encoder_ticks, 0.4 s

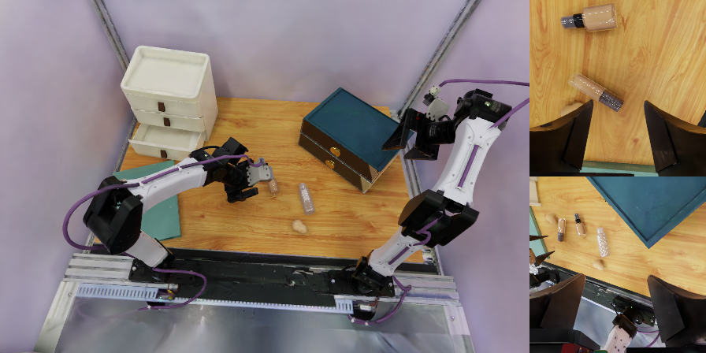R joints -27 99 116 -92 -38 -19, 313 -359 302, 45 45 -77, 6 -88 -48, 85. L joints -37 86 59 -34 15 39, 258 80 112, 21 -49 -84, -97 -20 -13, 63. Camera -182 6 949, 51 1 -86, 5 -100 3
1739,3178,3367,996,1619,1834,85,1623,3029,2717,1667,2218,2491,63

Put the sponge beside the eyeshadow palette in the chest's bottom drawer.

1739,3178,3367,996,1619,1834,85,1490,3186,2917,1476,2171,2571,64
